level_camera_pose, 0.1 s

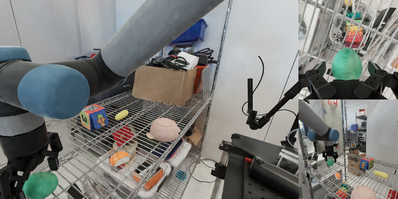R -245 322 258, 0 100 0, 16 0 99, 85. Camera 358, 2 36 93, 100 -4 0
R439580315500600500516500599085

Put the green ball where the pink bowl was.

R439581314501600500517500599085
